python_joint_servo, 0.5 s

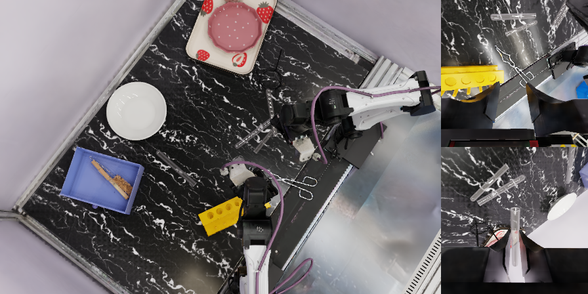R joints 43 65 60 -60 -4 -101, 211 -135 192, 27 35 -90, 50 74 44, 14. L joints -56 65 59 -44 3 -38, 145 48 202, 34 -56 -76, -40 -81 42, 49. Camera 162 221 1494, 11 -15 -98, -82 -58 0
right.servo_j([0.759, 1.128, 1.053, -1.043, -0.065, -1.760])
right.gripper.move(0.014)
left.servo_j([-0.971, 1.135, 1.030, -0.761, 0.046, -0.657])
left.gripper.move(0.049)

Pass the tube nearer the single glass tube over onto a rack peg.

right.servo_j([1.288, 1.071, 1.069, -1.196, 0.376, -1.610])
right.gripper.move(0.000)
left.servo_j([-0.875, 1.521, 1.602, -1.100, 0.267, -0.433])
left.gripper.move(0.050)
